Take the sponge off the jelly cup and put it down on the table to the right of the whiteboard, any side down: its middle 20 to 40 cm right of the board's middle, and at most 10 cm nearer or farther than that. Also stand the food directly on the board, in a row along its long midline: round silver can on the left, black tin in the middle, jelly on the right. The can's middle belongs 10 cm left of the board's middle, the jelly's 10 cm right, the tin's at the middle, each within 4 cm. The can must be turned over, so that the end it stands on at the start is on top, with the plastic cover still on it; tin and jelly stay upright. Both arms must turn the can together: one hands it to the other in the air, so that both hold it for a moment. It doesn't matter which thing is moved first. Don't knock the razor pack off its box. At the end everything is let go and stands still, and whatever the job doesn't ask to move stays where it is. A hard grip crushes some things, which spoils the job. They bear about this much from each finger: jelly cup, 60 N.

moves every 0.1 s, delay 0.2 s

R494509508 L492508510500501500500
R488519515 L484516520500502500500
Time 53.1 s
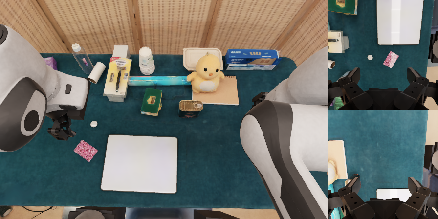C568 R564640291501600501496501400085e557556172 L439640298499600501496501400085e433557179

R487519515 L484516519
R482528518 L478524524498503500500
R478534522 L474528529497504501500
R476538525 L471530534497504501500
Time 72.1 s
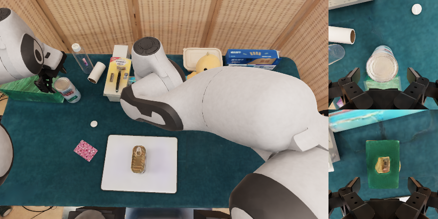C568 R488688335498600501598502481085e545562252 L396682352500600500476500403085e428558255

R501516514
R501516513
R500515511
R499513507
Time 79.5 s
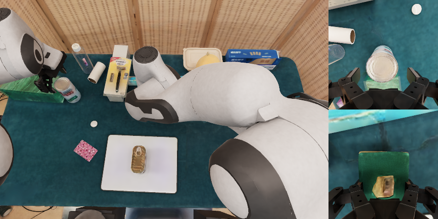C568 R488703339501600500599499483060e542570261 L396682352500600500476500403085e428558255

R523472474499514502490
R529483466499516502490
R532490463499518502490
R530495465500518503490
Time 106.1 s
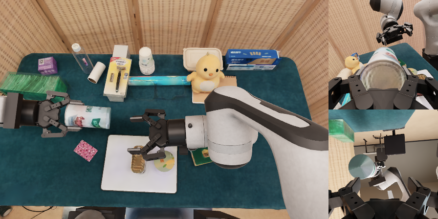C568 R475642287401515498501493400085e568548210 L441644302598518501496528404063e423550230

R500507529504504505500 L503492491497499491490
R501507528504504504500 L502493493497499492490
R501506527504504505500 L502492493497499492490
R501506527505504505500 L502492492497500491490
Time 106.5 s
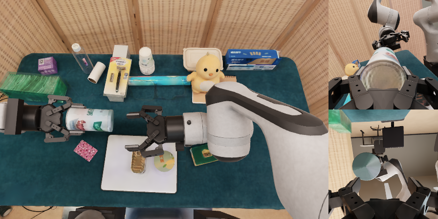C568 R473639289400507496504495400085e565548214 L443642299600510501498529404063e423550230

R500506528505503505500 L502492491496500491490
R501509528504504503500 L501494493496500492490
R502512528503505502500 L499496496496499494490
R503514527503505500500 L498498499496499495490
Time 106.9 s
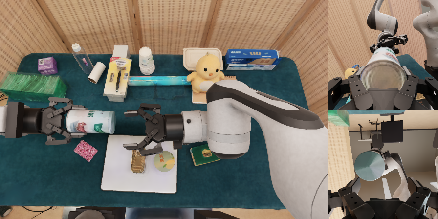C568 R472636289400501494506497400085e564548216 L445640297600505501500529404063e423550229

R504514525503505500500 L497498500496499496490
R504514524503505500500 L496498500496500496490
R504514524503505500500 L496498499496500497490
R504515521502504499500 L496499500496500497490
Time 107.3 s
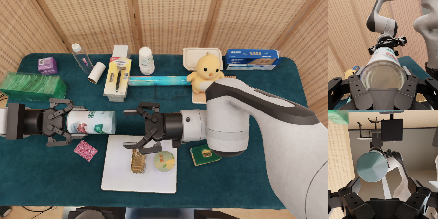C568 R472636291400500494506497400085e562549218 L446640296600503501501529404063e423550229

R503515514501503499500 L497501501497500498490
R501513507 L499502501497501499490
R500508502 L500502502
R499503499 L501501502
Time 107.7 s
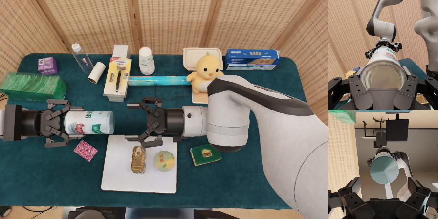C568 R473638296400499498502500400085e560549221 L444639296600500502502528404063e422550230

R500498498 L500499503
R500496498 L499498503
R500496497 L499498503
R500496497 L499499502
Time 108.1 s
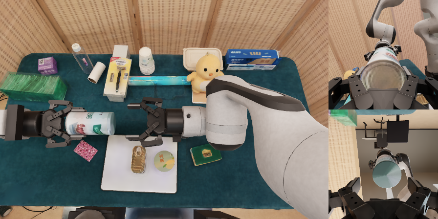C568 R473641297400500499501500400085e558549223 L445640296600500502502526403063e422551231

R500496497
R500496497
R500496497
R500496497
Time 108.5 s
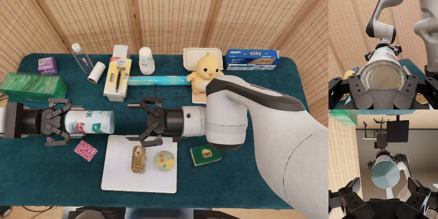C568 R473640297400500499501500400085e558549223 L445640296600500501501526403063e422551231

R500497497
R500498497
R500499497
R500501497
R500502497
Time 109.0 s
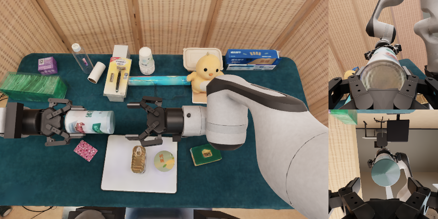C568 R472639297400499499501501400085e559549223 L445640296600500501501526403063e422551231

R501502498
hold
hold
hold
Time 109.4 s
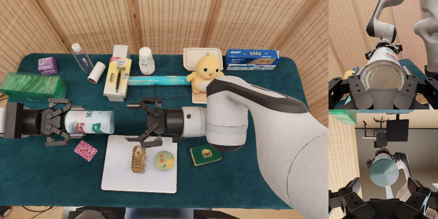C568 R472639296400499498502500400085e559549222 L445640296600500501501526403063e422551231

hold
hold
hold
hold
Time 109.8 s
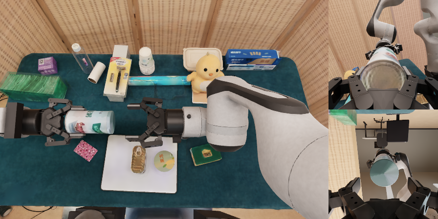C568 R473639296400500499501500400085e559549222 L445640296600500501501526403063e422551231

R487501499
R474501498
R475501498
R471502499
R472502502
R473502505
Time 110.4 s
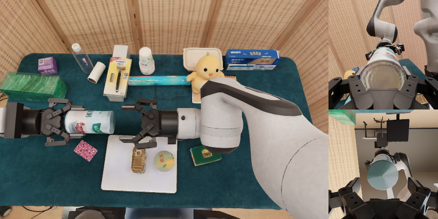C568 R469639295400500499501499400085e558549222 L445640296600500501501526403063e422551231

R477502507
R479504508
R481505509
R481506509
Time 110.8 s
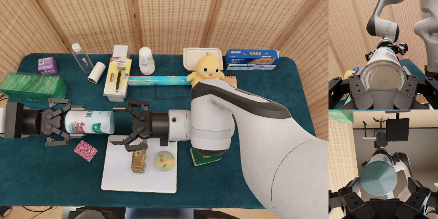C568 R462638293400499499501499400085e557549221 L445640296600500501501526403063e422551231

R481507508
R481508509
R481509509
R481510509
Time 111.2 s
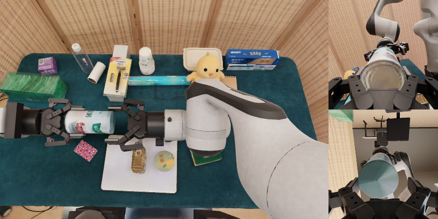C568 R459637293400499499501499400085e557549221 L445640296600500501501526403063e422551231

R483511509
R486511509
R488511509
R489511509
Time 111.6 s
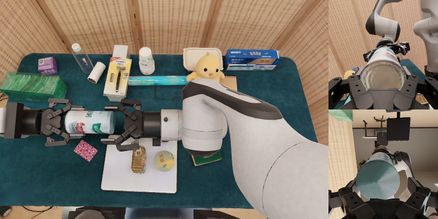C568 R457637293400499499501499400085e556549221 L445640296600500501501526403063e422551231

R489511509
R489511509
R490511508500499499460
R493511506500499499460
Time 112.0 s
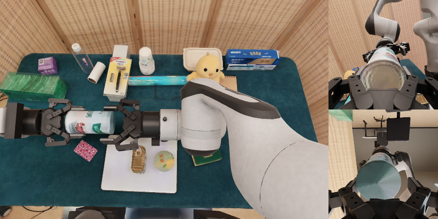C568 R456637294400499499501499400085e555549222 L445640296600500501501526403063e422551231

R497509504500499499460
R500505501500500500460
R502503498500500500460
R503502498500500499460 L502498499
